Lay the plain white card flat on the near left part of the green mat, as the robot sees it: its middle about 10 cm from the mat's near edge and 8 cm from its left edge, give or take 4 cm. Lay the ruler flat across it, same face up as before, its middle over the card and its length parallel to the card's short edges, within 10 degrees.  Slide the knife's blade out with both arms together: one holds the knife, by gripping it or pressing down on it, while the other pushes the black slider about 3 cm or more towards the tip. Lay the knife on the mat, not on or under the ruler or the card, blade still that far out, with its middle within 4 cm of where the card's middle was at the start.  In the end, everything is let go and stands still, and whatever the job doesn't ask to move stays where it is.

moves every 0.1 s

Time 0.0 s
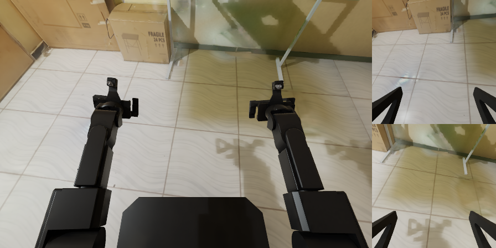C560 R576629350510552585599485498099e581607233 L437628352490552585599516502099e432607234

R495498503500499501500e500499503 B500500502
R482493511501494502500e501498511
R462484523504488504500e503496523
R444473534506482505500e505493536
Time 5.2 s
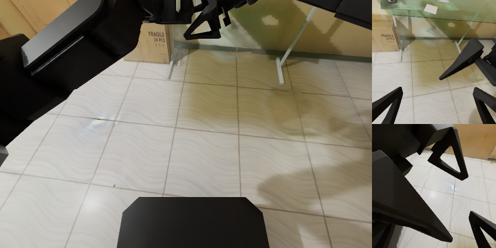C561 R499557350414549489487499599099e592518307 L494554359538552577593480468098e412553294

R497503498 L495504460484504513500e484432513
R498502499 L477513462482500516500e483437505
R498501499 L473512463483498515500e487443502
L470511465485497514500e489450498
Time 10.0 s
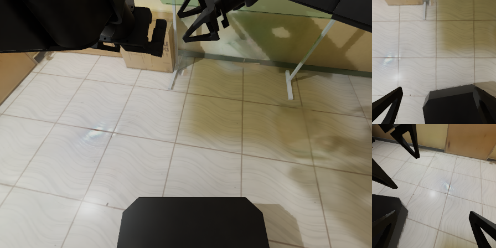C560 R496557351414550489487499599099e589517307 L473561333509589546598500482098e401511297

B520494504
B520494504
B520494504
B520494504
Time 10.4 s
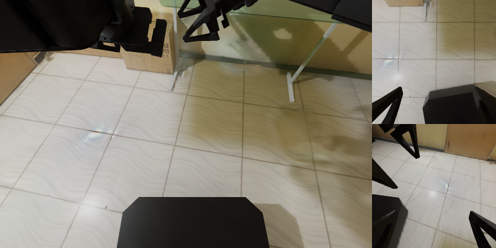C561 R494557351414550489487500599099e587517308 L471561334509589546598500482098e399511297

B520493504
B520493505
B521493505
B521493504
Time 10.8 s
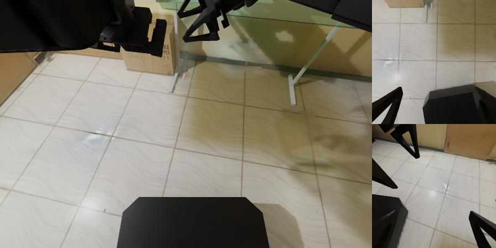C560 R497559352414550488486499599099e590519309 L474564334508589546598500483098e403514297

B521494504
B521494504
B520494504
B520494505
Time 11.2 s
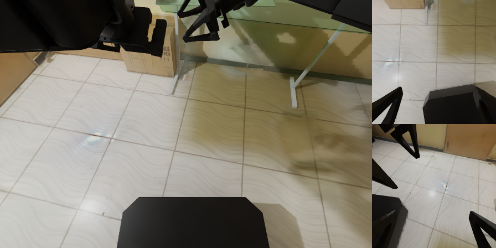C560 R501557354414550488486499599099e594517312 L477561336508589546599500483098e406512298

B520493505
B520493505
B520493504
B520494504
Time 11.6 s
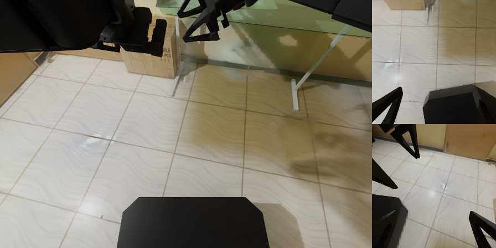C560 R495559347414550488485499599099e589519305 L472563330508589546599500483098e401514292

B520494504
B520494504
B521494504
B521493504
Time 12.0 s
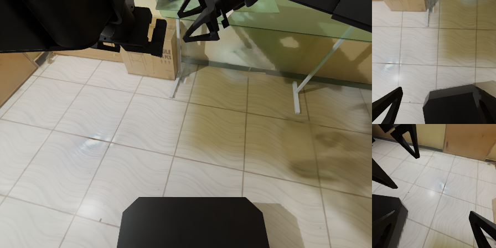C560 R496557351414550488486499599099e589516309 L473561334508589546598500482098e401511297

B521493504
B521493505
B520493505
B520494505
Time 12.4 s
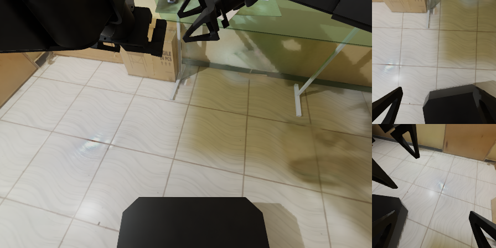C560 R496558353414550488486499599099e590518310 L473562335508589546599500483098e402513297

B520494504
B520494504
B520493504
B520493504
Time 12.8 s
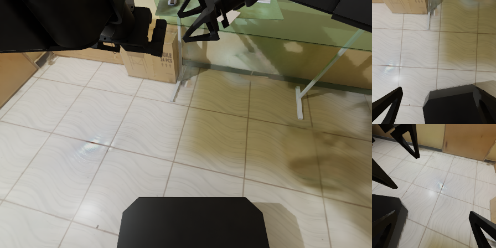C561 R495560346414550488486499599099e588520303 L472564329508589546598500482098e401515292

B520493504
B520493504
B521494504
B521494505
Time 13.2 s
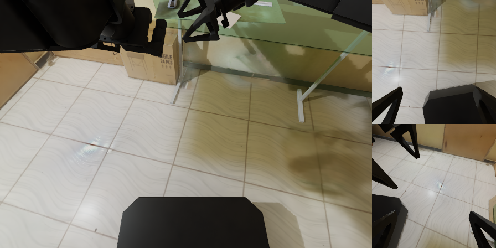C560 R500556350414550488486499599099e593516307 L477560332508589546598500483098e406510295

B521494505
B520494505
B520493504
B520493504
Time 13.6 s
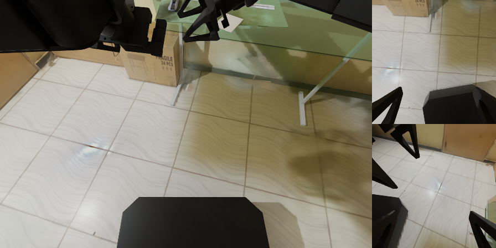C560 R497560356414550489487499599099e590520313 L474564339509589546598500482098e403514302

B520493504
B520493504
B520493504
B520494504
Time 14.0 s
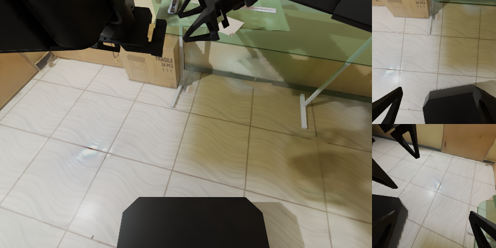C560 R495562349414550488486499599099e588522306 L472566331508589546598500483098e401516294

B520494504
B521494504
B521494505
B521493505
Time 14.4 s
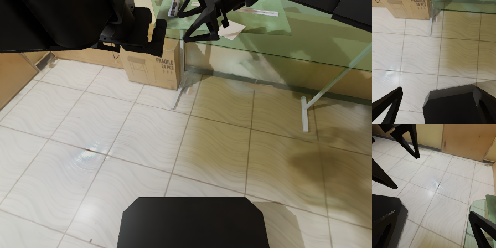C561 R495559352414550488486499599099e589518310 L472563335508589546598500483098e401513298

B520493505
B520493504
B520493504
B520493504
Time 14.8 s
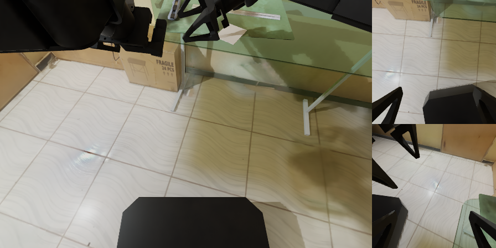C560 R497558351414550489487499599099e590518308 L474563334509589546598500482098e403513297

B520493504
B520494504
B520494504
B520494505
